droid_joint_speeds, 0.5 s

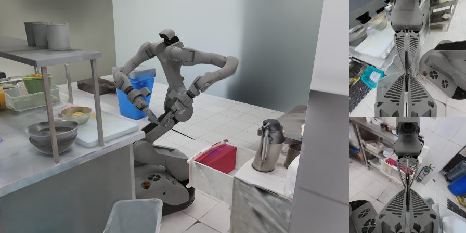R joints -16 -5 -75 -93 9 -18 57, 114 359 19, -36 71 -61, 70 64 33, 9. L joints 152 18 -65 -144 -15 6 -53, 89 393 4, 61 -29 -74, -70 -64 -32, 8. Base. Camera 840 1949 683, -45 -83 -34, -88 47 0

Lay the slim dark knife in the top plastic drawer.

[0.00, 0.00, 0.00, 0.00, 0.00, 0.00, 0.00, 0.41, 0.00, 0.00, 0.00, 0.00, 0.00, 0.00, 0.00, 1.00, 0.000, 0.000, 0.000]
